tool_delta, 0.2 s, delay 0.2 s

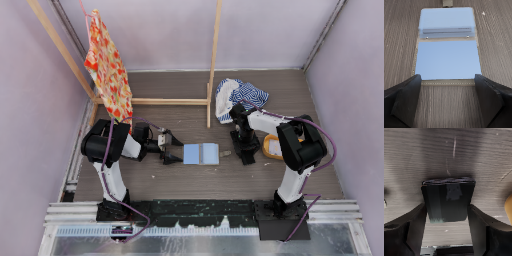R 220 952 414, 10 99 2, 97 -10 20, 53. L -68 939 418, 98 19 0, 0 0 -100, 71. Camera 968, -2 87 50, 100 2 0

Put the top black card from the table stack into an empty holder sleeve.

R502494479499500501491 L498501503500500500499
